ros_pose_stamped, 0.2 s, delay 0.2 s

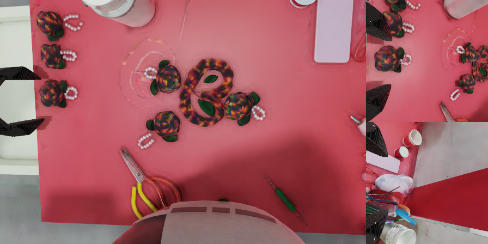R 264 -351 255, 79 18 -59, 23 -97 0, 92. L 206 370 58, 1 -54 -84, -100 -3 1, 79. Camera 282 -24 870, -15 12 -98, -1 -99 -12
right_pose: {position: {x: 0.2642, y: -0.3511, z: 0.2548}, orientation: {x: -0.886, y: -0.102, z: -0.450, w: 0.051}}
right_gripper: {position: 0.0924}
left_pose: {position: {x: 0.2059, y: 0.3705, z: 0.0581}, orientation: {x: 0.688, y: -0.669, z: 0.200, w: 0.199}}
left_gripper: {position: 0.0790}

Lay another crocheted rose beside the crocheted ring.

left_pose: {position: {x: 0.2085, y: 0.3701, z: 0.0441}, orientation: {x: 0.687, y: -0.669, z: 0.202, w: 0.199}}
left_gripper: {position: 0.0786}
